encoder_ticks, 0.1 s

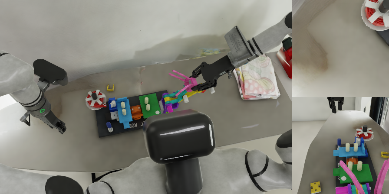R joints 33 67 -100 -71 120 88 -80, 332 -158 167, -1 75 -66, 100 2 0, 33. L joints -54 -37 135 104 74 78 -181, 279 304 133, 0 0 -100, -64 -77 0, 33. Camera -61 85 870, 47 -9 -88, -20 -98 0
2428,2813,905,1245,3408,3053,1141,33,1438,1625,3581,3227,2891,2941,-7,33

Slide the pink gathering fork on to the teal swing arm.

2429,2813,905,1245,3409,3053,1141,45,1446,1631,3580,3221,2889,2939,9,34
